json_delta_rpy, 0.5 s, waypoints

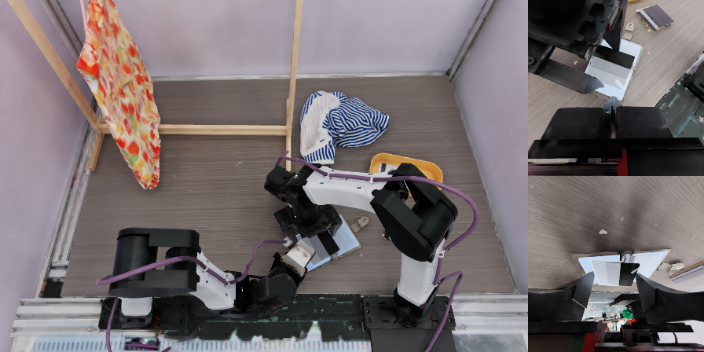R 179 -105 23, 5 -13 -99, 45 -88 14, 83. L 111 -68 19, 66 -62 -42, -67 -74 5, 0. Camera -172 0 960, 50 2 -87, 0 -100 -3

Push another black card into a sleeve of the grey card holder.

{"right": {"position": {"x": -2.0, "y": 10.3, "z": -1.6}, "rotation": {"roll": -0.3, "pitch": -0.4, "yaw": 0.0}, "grip": 0.72}, "left": {"position": {"x": -2.6, "y": 8.3, "z": -12.4}, "rotation": {"roll": 3.4, "pitch": 0.9, "yaw": -1.0}}}
